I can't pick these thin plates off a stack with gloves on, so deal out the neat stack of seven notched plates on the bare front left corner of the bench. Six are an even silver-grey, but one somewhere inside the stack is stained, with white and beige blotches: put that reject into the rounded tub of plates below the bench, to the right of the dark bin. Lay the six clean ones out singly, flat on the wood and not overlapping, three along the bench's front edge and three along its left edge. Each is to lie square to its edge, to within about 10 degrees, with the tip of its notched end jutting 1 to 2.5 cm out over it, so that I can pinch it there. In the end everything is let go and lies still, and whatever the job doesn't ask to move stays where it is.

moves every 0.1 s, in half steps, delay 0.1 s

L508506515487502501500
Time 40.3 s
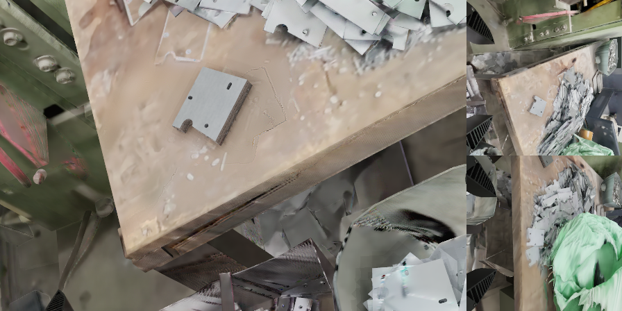C554 R487648327477558578596500528094e526637213 L377647309504557582600497497095e367638189

L517512531477504501500
L518500559476506503492e422504671
L513516560464508505492e378466670
L521522572456512507490e354432683
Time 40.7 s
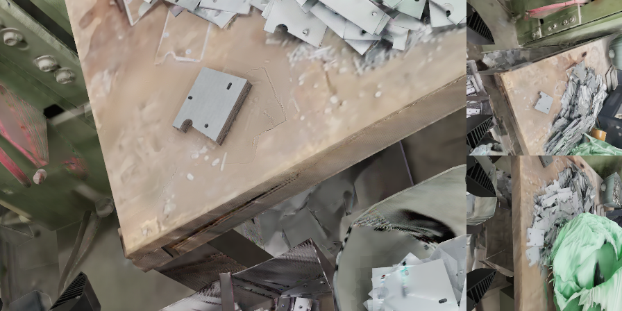C554 R487648327477558578596500528094e526637213 L382650313506566575600497494092e363640208

L519524579449512508493e357404694
L514534579445512514492e387390692
L510534577452512516494e436392672
L504516550477508510500
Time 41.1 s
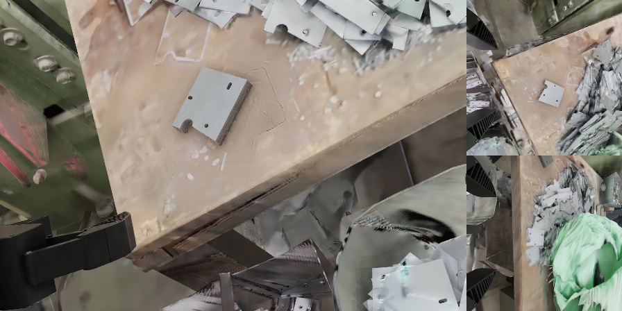C554 R487648327477558578596500528094e526637213 L388654326510585551599497486082e344628237

L513512545483510507495
L522520552476512506500
L520512549481510506500e509434586
L518512551483512507494e516430582
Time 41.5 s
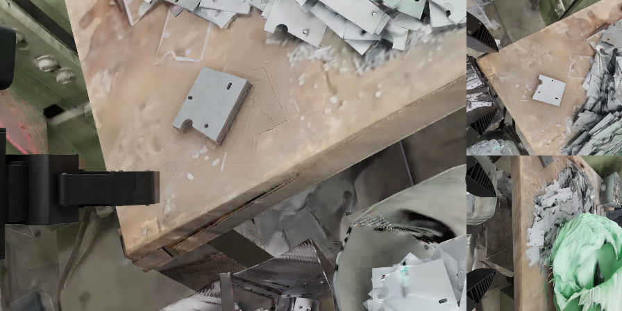C554 R487648327477558578596500528094e526637213 L393658336510593536598498478077e345616257

L518516559482516510495
L522514555483514507500
L521516554485514508494
L523520559485516508495e569416575
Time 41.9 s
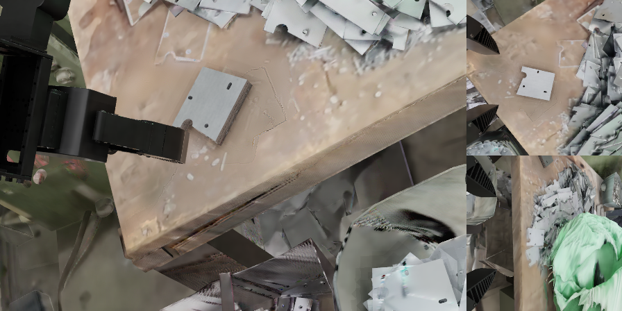C554 R487648327477558578596500528094e526637213 L397662346508597523595500468072e354604273

L526514557487516506500e568404568
L505504541494510508500e543428542
L504506534495508507500e541444531
L502516533497508505500
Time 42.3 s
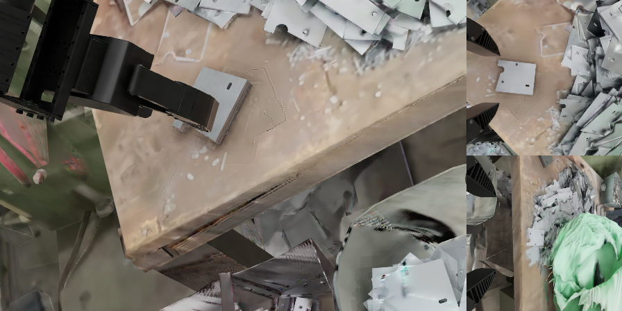C554 R487648327477558578596500528094e526637213 L402666354508599514591498459068e365591284

L507514529498508504500
L504512523498506504500
L502510520498506504500
L499510514e529474509
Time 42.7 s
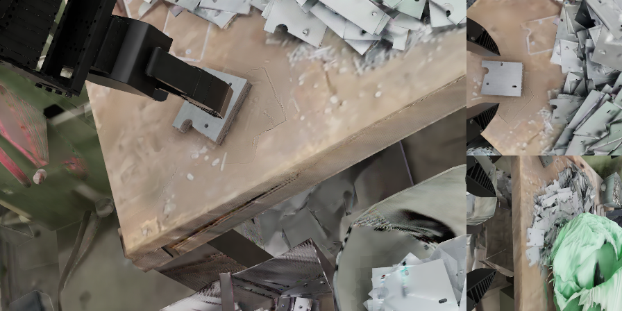C554 R487648327477558578596500528094e526637213 L404669359507599512589499454068e374585288

L497510511e519480507
L487510512500502506500
L498510510
L499510508
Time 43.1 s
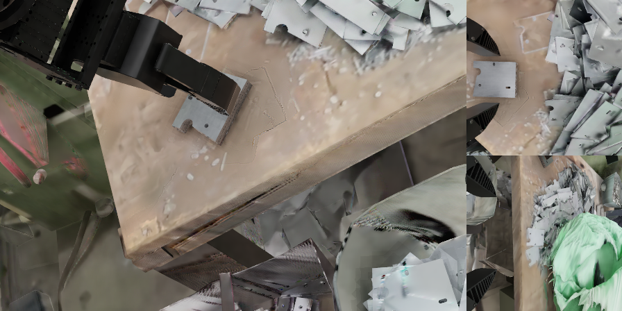C554 R487648327477558578596500528094e526637213 L405672361507599511588499452068e379582289

L498506507501502501500
L498504504
hold
hold
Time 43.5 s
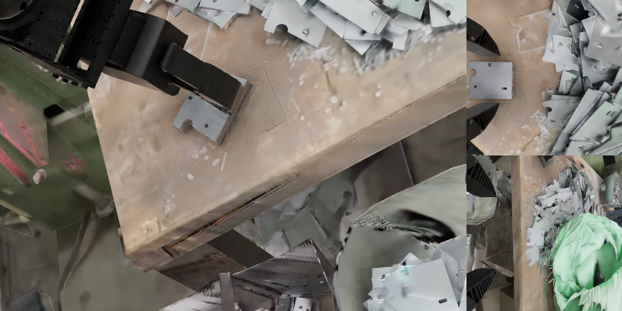C554 R487648327477558578596500528094e526637213 L405673362506599511587500451068e381582290

hold
L501504501
L505508503
L504510502
L501512499
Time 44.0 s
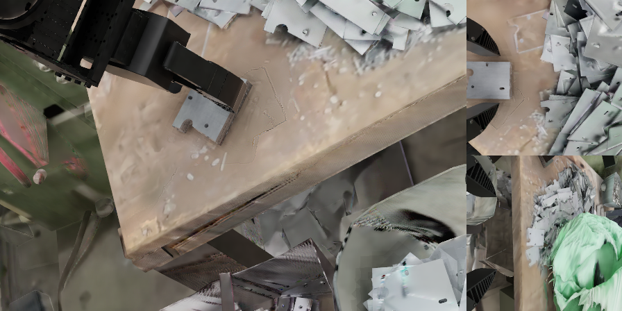C554 R487648327477558578596500528094e526637213 L405673362506599511587500451068e382582290

L499514499
L500514497
L499512499
L499512499
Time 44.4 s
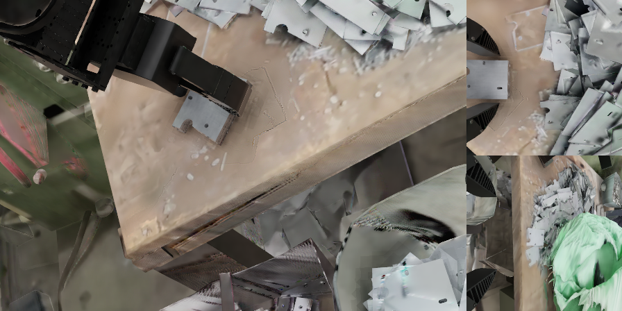C554 R487648327477558578596500528094e526637213 L405675362506599511587500451068e383583289

L499510499
L500510497
L500508500
L500510500
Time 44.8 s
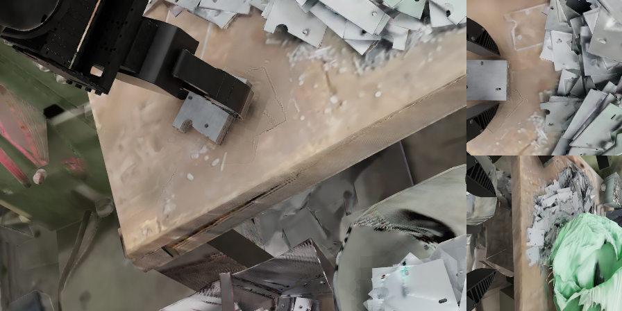C554 R487648327477558578596500528094e526637213 L405677362506599511587500451068e383584289

L499508499
L500508497
L500500500
hold
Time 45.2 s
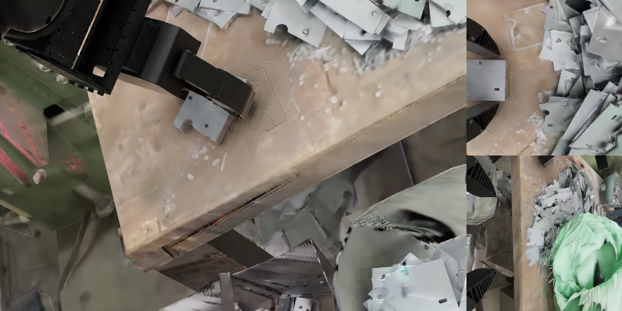C554 R487648327477558578596500528094e526637213 L405677363506599511587500451068e384584289

L500498500
hold
hold
hold
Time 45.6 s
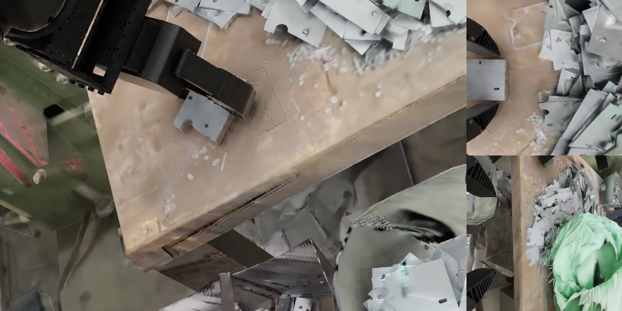C554 R487648327477558578596500528094e526637213 L405677363506599511587500451068e384584289

hold
L506500492
L514502485
L522500483
L524496484
L526492485
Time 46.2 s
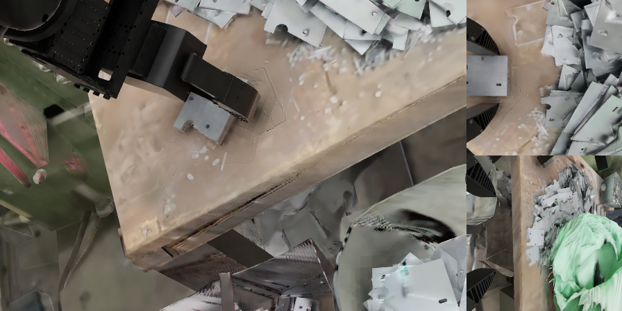C554 R487648327477558578596500528094e526637213 L407677361505599512588501452068e382584289

L526492485
L523494487
L523494487
L521494487
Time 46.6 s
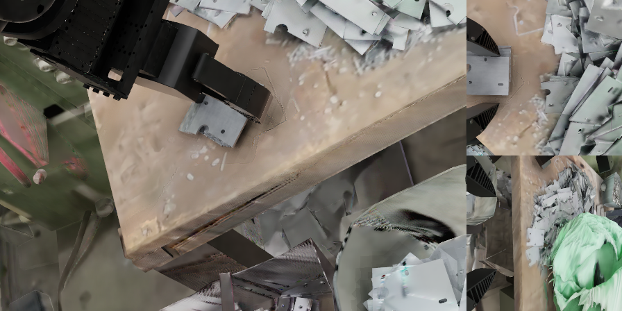C554 R487648327477558578596500528094e526637213 L411675359505599512587501452068e381584289

L519494488
L513496491e497488503
L504500496e497484503
L480500510
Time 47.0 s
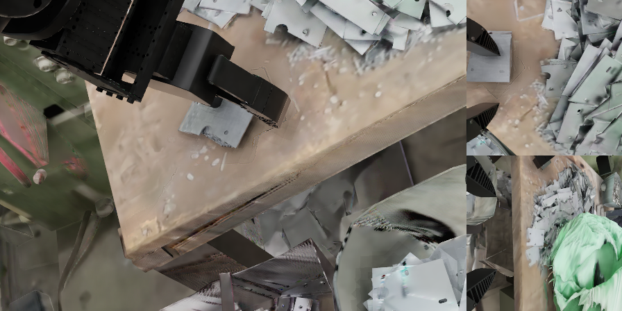C554 R487648327477558578596500528094e526637213 L416674356507599510587499451068e381584289

L481500509
L485500508
L491500505
L497500503
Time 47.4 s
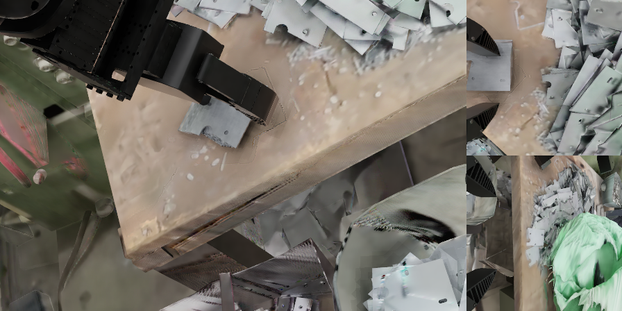C554 R487648327477558578596500528094e526637213 L413674357506599511587500451068e381582289

hold
hold
L493500507
L487500509
L488500508
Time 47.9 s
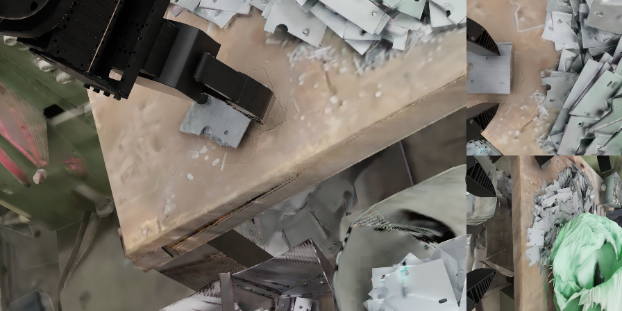C554 R487648327477558578596500528094e526637213 L412674358506599511587500451068e381582289

L496500504500498500478
L499500501500498500478
L501500501500500500482
L504500499500500500490
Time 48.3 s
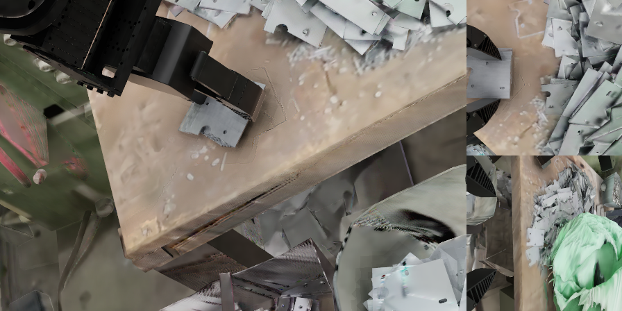C554 R487648327477558578596500528094e526637213 L410674359506599511588500452057e381582290

L503500500500500500490
L503502497500500500490
L501490499
L503480497
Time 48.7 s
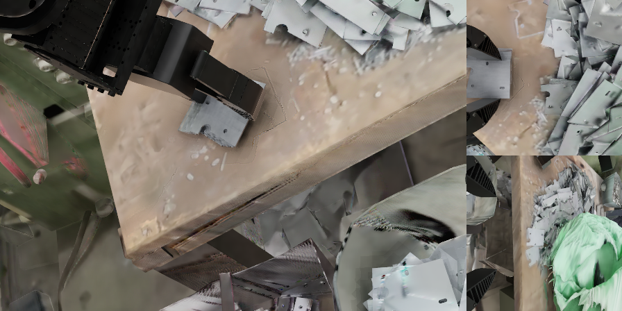C554 R487648327477558578596500528094e526637213 L411674359506599511588500452057e381581290

L499482501
L500490503
hold
hold
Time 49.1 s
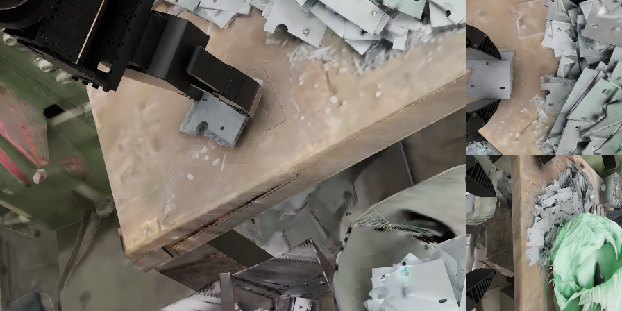C554 R487648327477558578596500528094e526637213 L411672359506599511588500452057e379580290

L488496489500510500490
L474492477500520500490
L457496469501528501490
L457498463501534501490
L456500462501538501490
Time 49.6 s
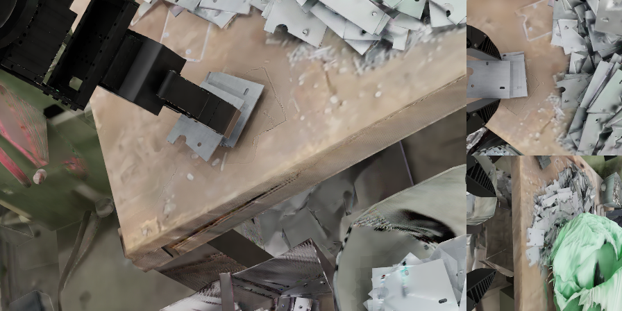C554 R487648327477558578596500528094e526637213 L405671354508599510580500440057e369579288

L456500462500538500490
L453500459499536501490
L453500459500536503490
L454500460501536501490
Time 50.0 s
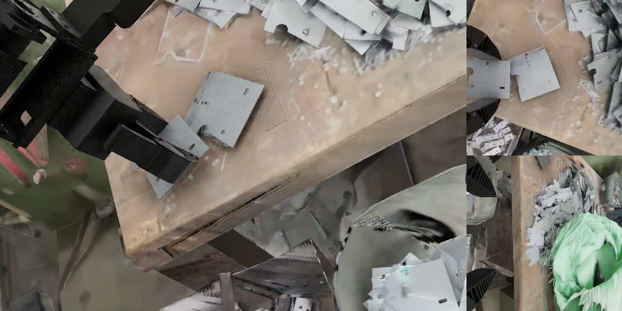C554 R487648327477558578596500528094e526637213 L396671346510599508561500421057e354574283

L456502462501532501490
L472502474500520500490
L480506480500516500490
L478508482500516500490
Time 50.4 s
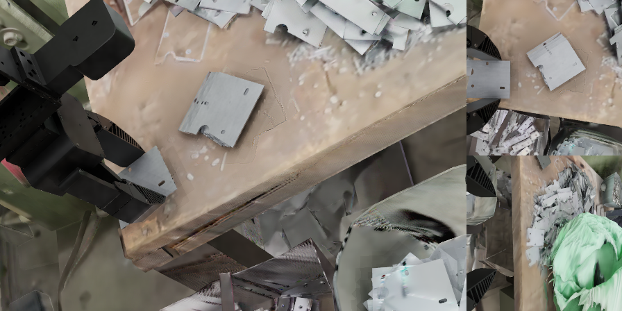C554 R487648327477558578596500528094e526637213 L389671340511599506545500410057e345570278

L477510480499516501490
L484508485500512500490
L489506491500508500490
L491508492
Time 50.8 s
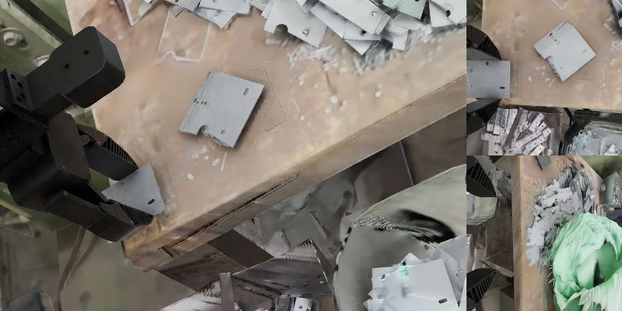C554 R487648327477558578596500528094e526637213 L385673337512599505536500407057e341569275

L496510496501504501490
L496514496
L495516494500504500490
L495516494
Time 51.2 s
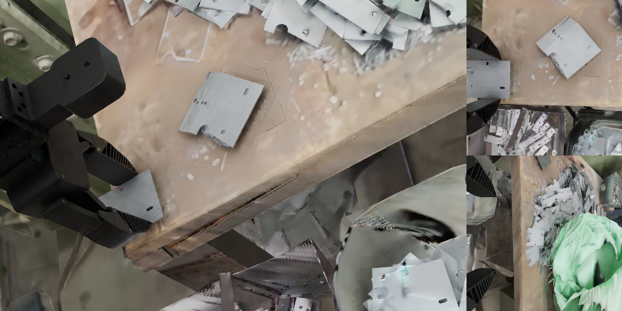C554 R487648327477558578596500528094e526637213 L384674337511599505533501406057e341569275

L496512496
L499506499
hold
hold
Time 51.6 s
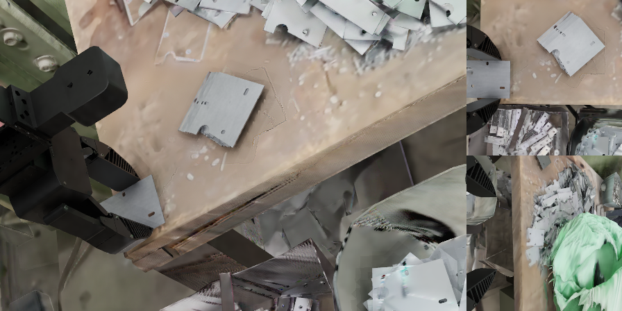C554 R487648327477558578596500528094e526637213 L384676336511599504532500405057e340570275

hold
L499502499500502500514
L499502499500502500512
L499502499500500500510
hold
